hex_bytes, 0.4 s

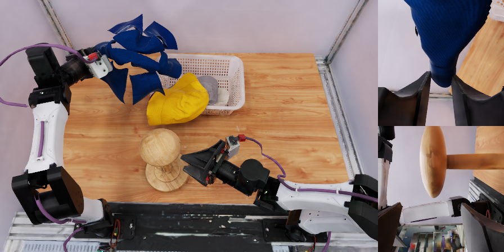R -18 741 315, -84 1 55, 2 100 0, 78. L -298 614 620, 52 20 83, 36 83 -42, 27. Camera 951, -2 86 51, 100 2 0

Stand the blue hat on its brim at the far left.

80080080080080080016559184A81487661A600FFF
